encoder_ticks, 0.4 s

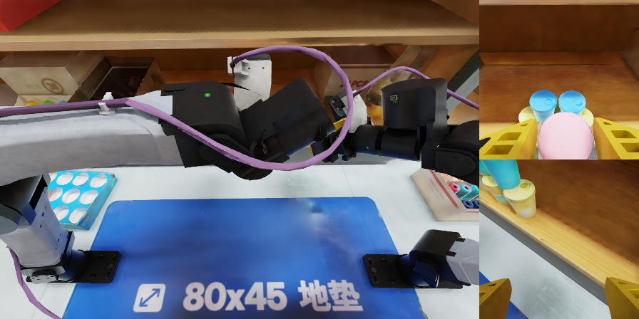R joints 38 58 42 -19 0 0, 258 -196 204, 65 51 -56, 62 -79 1, 71. L joints -79 115 112 -51 -71 -54, 244 -15 307, 97 0 -26, 1 -100 3, 41. Camera -82 -3 555, 60 2 -80, 1 -100 -1
2483,2703,2529,1835,2050,2047,71,1154,3355,3327,1469,1240,1437,41

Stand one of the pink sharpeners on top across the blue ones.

2483,2703,2529,1835,2050,2047,72,1154,3356,3318,1463,1236,1434,0
